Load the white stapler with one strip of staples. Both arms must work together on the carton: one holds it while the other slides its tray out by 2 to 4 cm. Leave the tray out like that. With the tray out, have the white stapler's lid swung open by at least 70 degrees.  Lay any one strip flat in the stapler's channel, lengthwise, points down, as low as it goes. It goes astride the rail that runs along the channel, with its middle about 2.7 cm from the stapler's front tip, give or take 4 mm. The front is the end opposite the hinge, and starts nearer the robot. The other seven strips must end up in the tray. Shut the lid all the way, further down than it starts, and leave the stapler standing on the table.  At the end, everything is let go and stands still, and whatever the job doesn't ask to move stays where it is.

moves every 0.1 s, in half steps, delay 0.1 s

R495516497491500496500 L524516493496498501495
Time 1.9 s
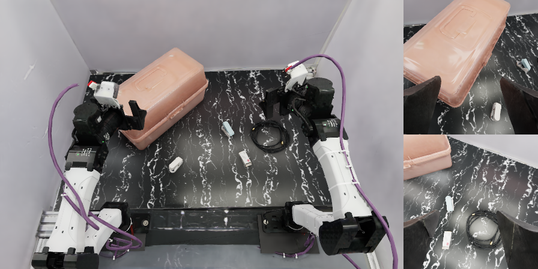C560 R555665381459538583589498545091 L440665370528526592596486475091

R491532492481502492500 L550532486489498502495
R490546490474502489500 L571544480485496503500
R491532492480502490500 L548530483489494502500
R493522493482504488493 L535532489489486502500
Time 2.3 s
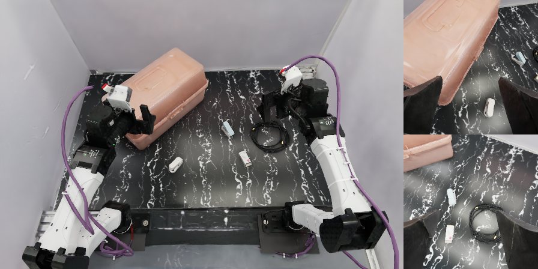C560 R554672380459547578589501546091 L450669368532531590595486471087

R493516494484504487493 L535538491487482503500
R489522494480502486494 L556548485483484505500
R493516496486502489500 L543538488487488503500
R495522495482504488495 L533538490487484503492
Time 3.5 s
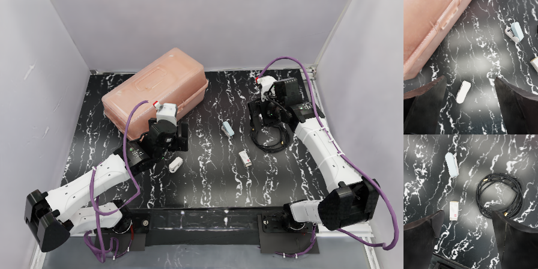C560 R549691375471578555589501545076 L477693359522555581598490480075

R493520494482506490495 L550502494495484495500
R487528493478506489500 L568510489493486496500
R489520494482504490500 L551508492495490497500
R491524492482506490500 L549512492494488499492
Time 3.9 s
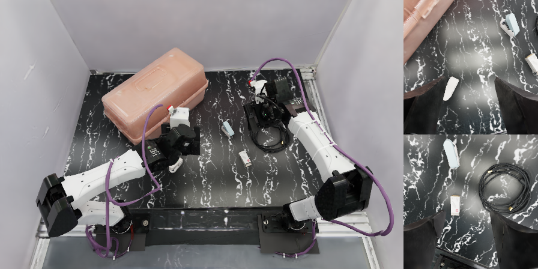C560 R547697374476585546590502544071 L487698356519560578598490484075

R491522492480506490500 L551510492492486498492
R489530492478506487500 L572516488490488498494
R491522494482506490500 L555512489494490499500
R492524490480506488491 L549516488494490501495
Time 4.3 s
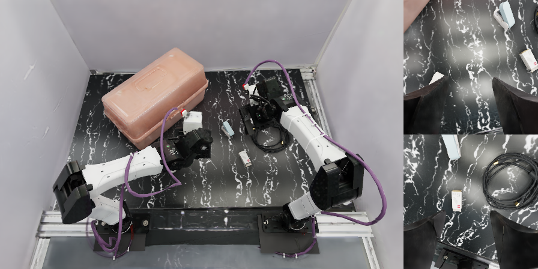C560 R546703372480591536590502543071 L496703354516565574599490487067

R492524490480506488491 L551512488494488501500
R487530491476506487494 L570516486490488500500
R492524490482504490500 L553514488494490501500
R494526489480504488500 L548520487491490502500
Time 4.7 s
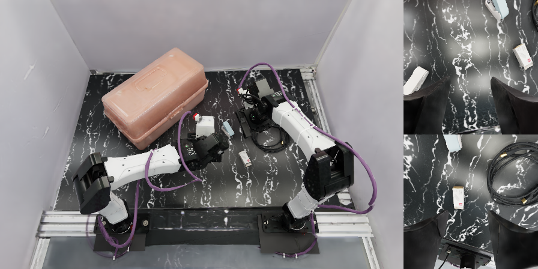C560 R544708371485595527591502542063 L504707352514569571599490490062

R492524488480504488500 L550520486491490502500
R488532487474504487500 L569522483489490502500
R490526490480504488500 L554518485492494500500
R493528484478506487491 L551522482489494502492
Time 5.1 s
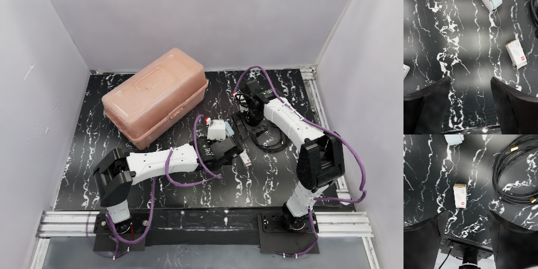C560 R543714370489598517591503542063 L513713350511573567599491494062

R493526484478506487491 L553522482487492503492
R489532485475506485494 L575526483485492501494
R487544483469504481495 L583536482487496503500
R490546478467504481500 L571538482489498504500
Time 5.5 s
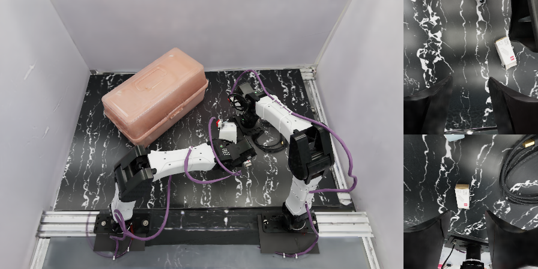C560 R541721368496600503592503540054 L525719349508577563600492497054

R492538478469504483500 L562528488493498503500
R498520481478504487500 L541510490
R499502485487504491500 L536504493
R500490488493502494500 L532502494
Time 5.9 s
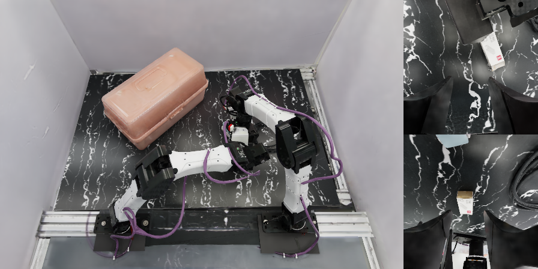C560 R539728367501600492592502539051 L532724349507579562600493498054

R500486490495502495500 L535502497
R500486492497502495500 L529506496
R499486494 L524504495
R499486494 L520502494
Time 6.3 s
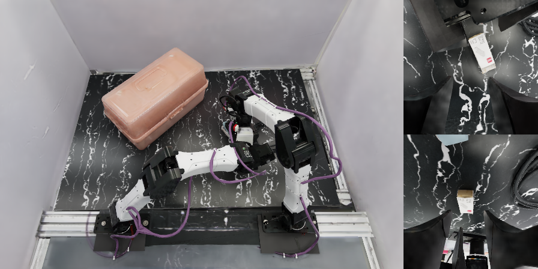C560 R539728366501600491592502538051 L537726350507579561600492499054

R501488496 L520498494
R503494495 L520500494
R505500495 L520500492
R503502496 L514498493
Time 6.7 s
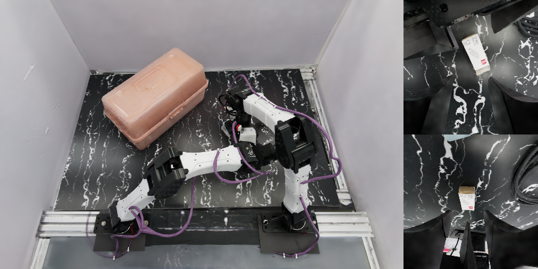C560 R539726366502600491593501538051 L540727350507579561600492499054

L508496491
L504494493
L504492493
L504492493
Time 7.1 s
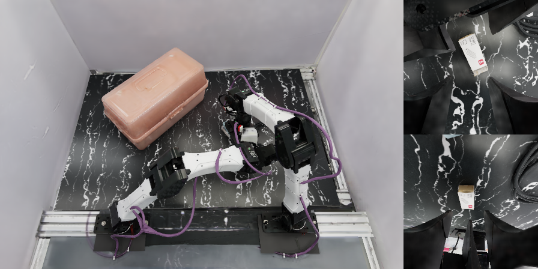C560 R539726365503599490593501538051 L541727350507579561600492499054

L504492493
L504494493
L501498494
hold
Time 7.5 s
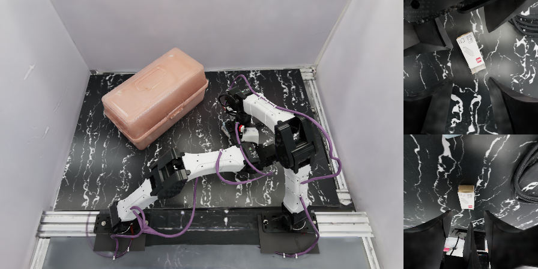C560 R539726365503599490593501538051 L542726349507579561600492498054

hold
hold
L499498504
L501496504
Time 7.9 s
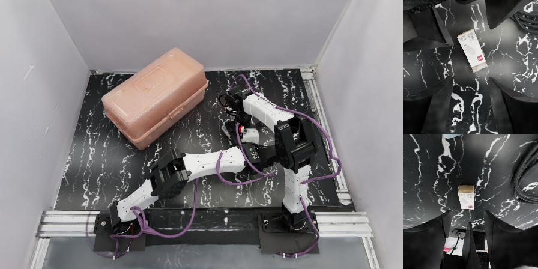C560 R539726365503599490593501538051 L541727349506579561600494498054

L501496504
L501496504
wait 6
R496524497498498500500
R495544497498496500500
R493546496
R494542501
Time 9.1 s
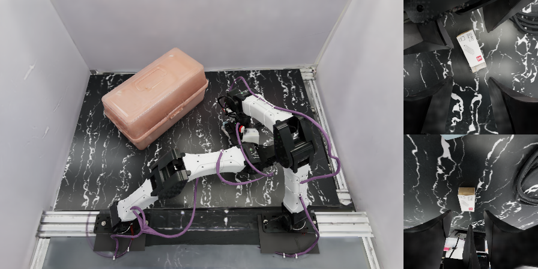C560 R539729364504599488592501538051 L541727349506579561600493498054

R494534509505498503500
R496532511505498503494
R496534509505498503494
R496526509504498503495
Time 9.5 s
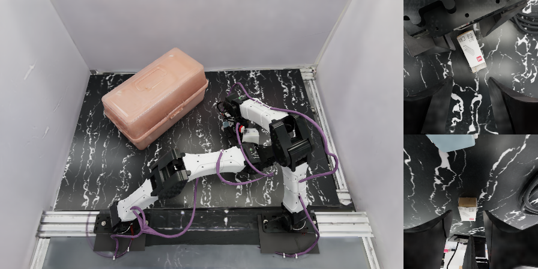C560 R539735364504599488592501539047 L541727349506579561600493498054

R496516507
R496506507
R499502506504498503491
R499502504502498500491
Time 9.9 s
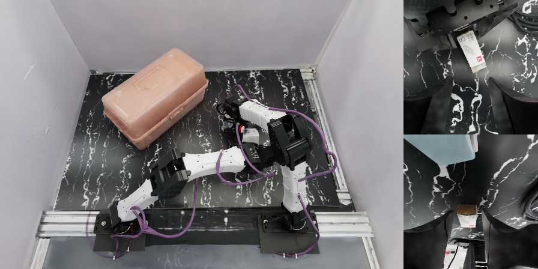C560 R539737364504599489592501539044 L541727349506579561600493498054

R500502502502498500494
hold
hold
hold
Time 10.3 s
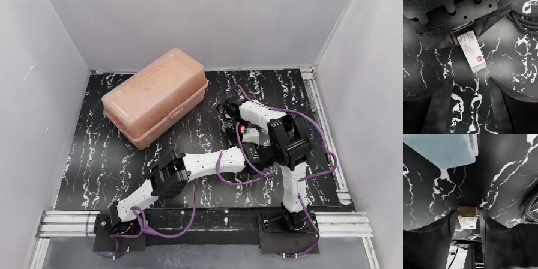C560 R538737365504599489592501539037 L541727349506579561600493498054

R500498500500500500495
R500498500500500500495
hold
hold
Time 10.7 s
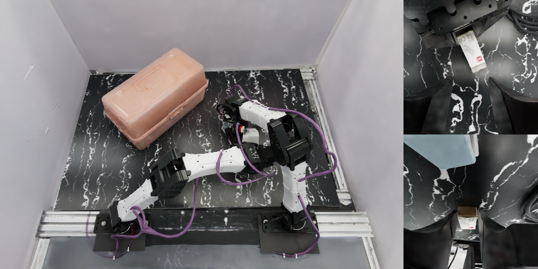C560 R538738365504599489592501540033 L541727349506579561600493498054

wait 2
R500498500500500500494
R500498500500500500494
R500498500500500500495
hold
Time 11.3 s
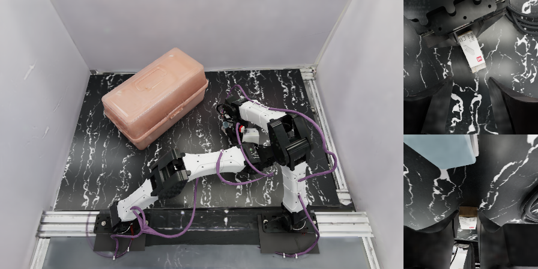C560 R538738365504599489592501540028 L541727349506579561600493498054

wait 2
R500498500500500500495
R500500502500500500495
R500500502502500500495
R500500502502500500505
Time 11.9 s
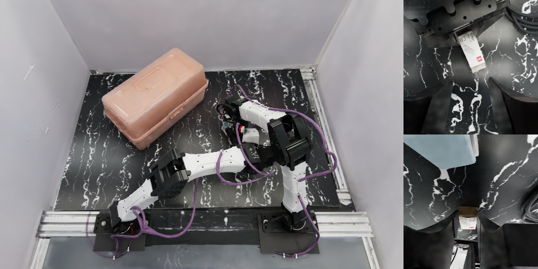C560 R538738365504599489592501540027 L541727349506579561600493498054

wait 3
R500492500
R500486500
R504486501500512500500
R505486503500524500500
R509488506502536500500
R509488504502546500500
R513490505502554502500
R515490505502558502500
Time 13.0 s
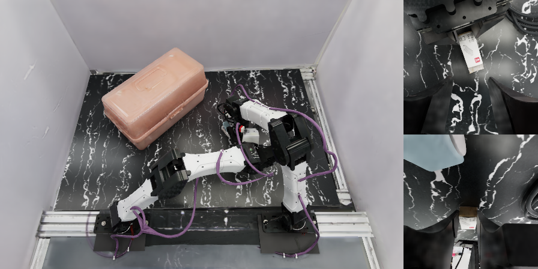C560 R539738365503599489596500529027 L541727349506579561600493498054

R512490502502546502500
R505490503502532502500
R499490504501518504500
R497490504501512504500
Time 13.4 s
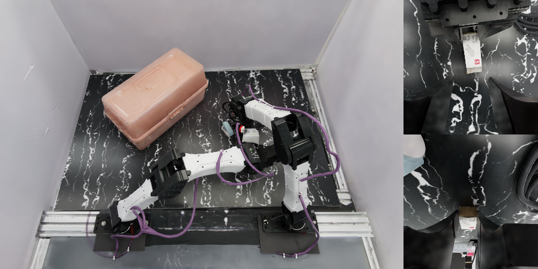C560 R541738365503599488599499511027 L541727349506579561600493498054

R499490504501510504500
R499490504501510504500
R499490504501508504500
R500490502502506502500
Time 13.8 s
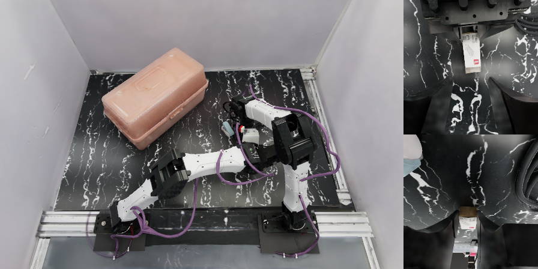C560 R541737365502599488600499509027 L541727349506579561600493498054

R498492502
R498496500
hold
hold
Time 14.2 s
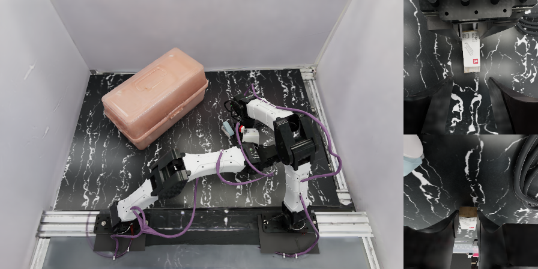C560 R541736366501599489600500506027 L541727349506579561600493498054

hold
L500510498
L503518496
L505528495
L503536495
L499538494
L496542497499500506495
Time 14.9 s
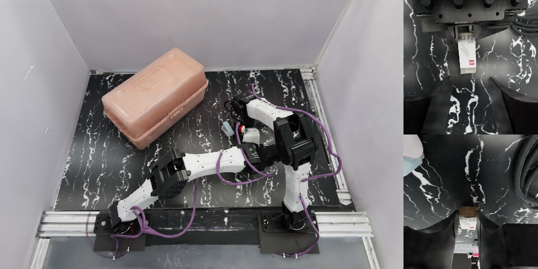C560 R541736366501599489600500506027 L543727349509578562600490498054

L494540501499500506495
L493538503499500506500
L493536507499500506500
L492538511498500508500
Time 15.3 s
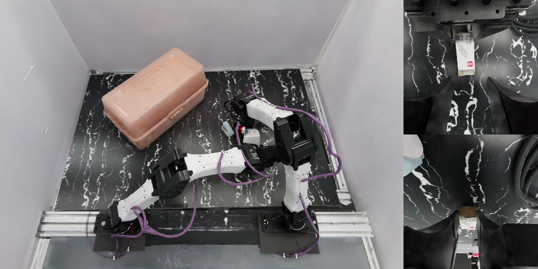C560 R541736366501599489600500506027 L544728350509578562599490498050

L490538508496502507500
L488534508496502507500
L489526506498502508500
L489524502496502507500
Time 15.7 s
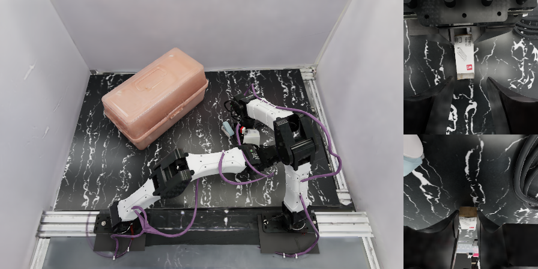C560 R541736366501599489600500506027 L544730351509578562599490499050

L490524500496502507500
L488524498496502507500
L490524498496502507500
L490518498
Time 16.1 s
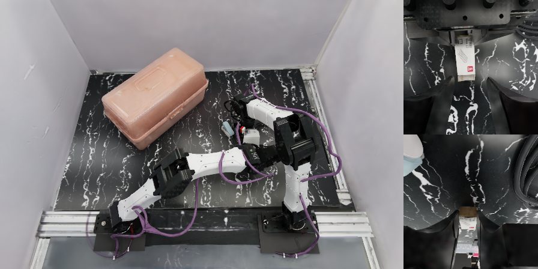C560 R541736366501599489600500506027 L544731351508578562600491498050

L494512499
L496506499
hold
hold
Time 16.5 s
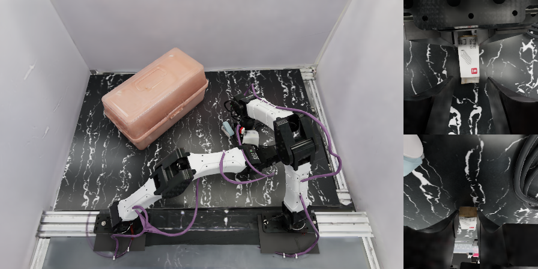C560 R541736366501599489600500506027 L543733351506579561600494498050

L501500496
L501500496
hold
L500500498500500500486
L500498498500500500486
L500498498500500500484
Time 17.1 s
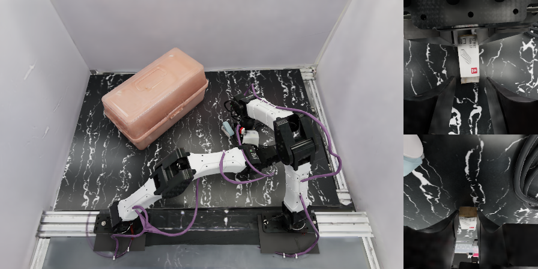C560 R541736366501599489600500506027 L543733351506579561600493498041

L500498498500500500493
L500498498500500500490
L500500498500500500494
L500500498500500498489
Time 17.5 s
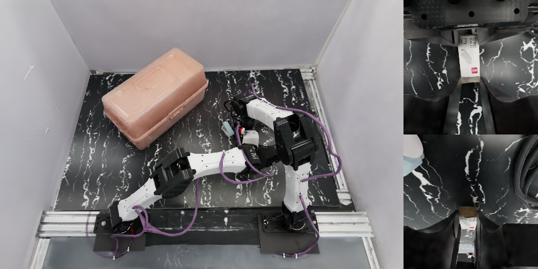C560 R541736366501599489600500506027 L542733351506579561600494498028

L502498500500500498491
L500500498500500498492
L501498496500500498492
L500498488
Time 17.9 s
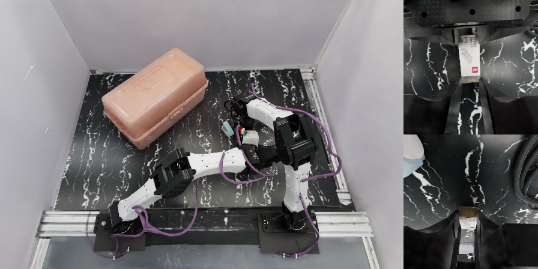C560 R541736366501599490600500506027 L542734351506579561600494498026

L500498482
L499498475
L499494467
R501498496 L499492463
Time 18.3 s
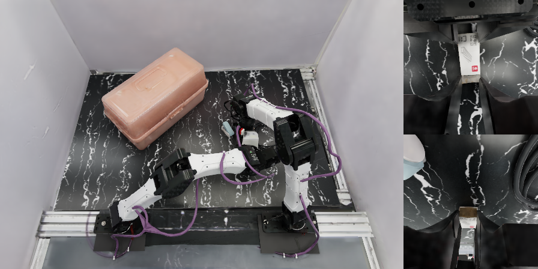C560 R541737366501600490600500506027 L542735351506579562600494498026

R501498496 L500490461
L500490459
L501488457
L501488455
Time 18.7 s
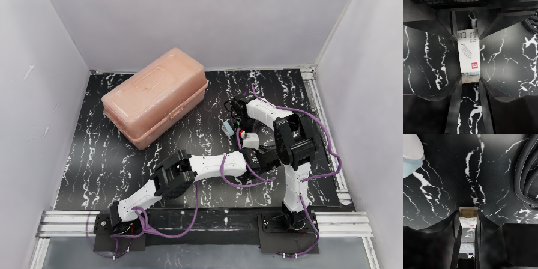C560 R541736366501599489600500506027 L543735349506578563600494498026

L501488455
L500490461
L499490467
L498488471
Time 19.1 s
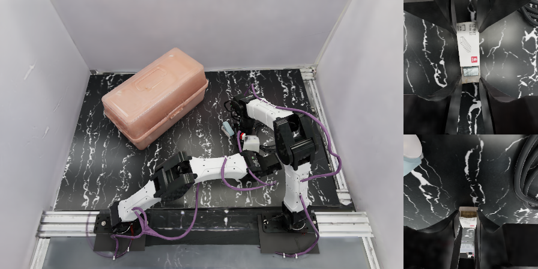C560 R541736365501599489600500506027 L543735347506577563600494498026

L498490471
L497490473
L499488473
L499488477
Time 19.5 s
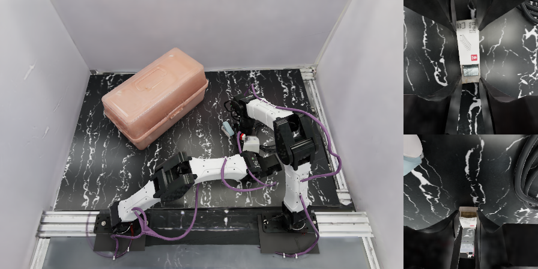C560 R541736365501599489600500506027 L543735346506578563600494498026

L499490484
L500490492
L499490494
L498490498
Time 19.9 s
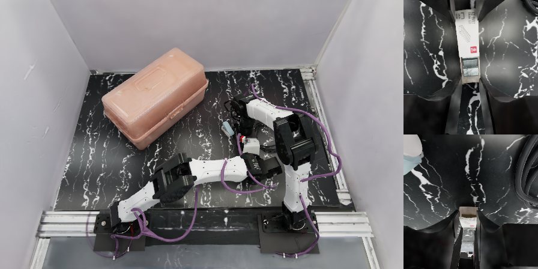C560 R541736365501599488600500506027 L543735343507579561600493498026

L500490502
L499490506
L500490508
L500490508
